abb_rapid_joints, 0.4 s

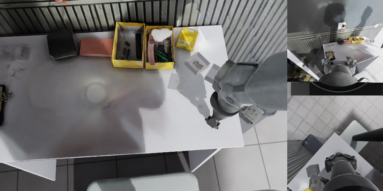R joints 76 70 -145 118 -56 26 3, 351 -233 10, 0 0 -100, -70 72 0, 4. L joints 133 -48 -112 -122 -52 35 49, 297 449 200, 75 -32 -58, -38 -93 2, 89. Camera 112 4 915, 36 -3 -93, -9 -100 0
T_ROB_R: MoveAbsJ [76.0,70.2,-145.4,118.2,-56.2,26.0,3.4], vmax, fine, tool0;
T_ROB_R: g_MoveTo 4.0;
T_ROB_L: MoveAbsJ [133.5,-48.0,-112.0,-122.5,-52.2,35.4,49.0], vmax, fine, tool0;
T_ROB_L: g_MoveTo 89.3;

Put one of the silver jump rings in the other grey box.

T_ROB_R: MoveAbsJ [79.0,70.3,-145.5,118.8,-56.1,27.8,4.8], vmax, fine, tool0;
T_ROB_R: g_MoveTo 0.0;
T_ROB_L: g_MoveTo 89.4;
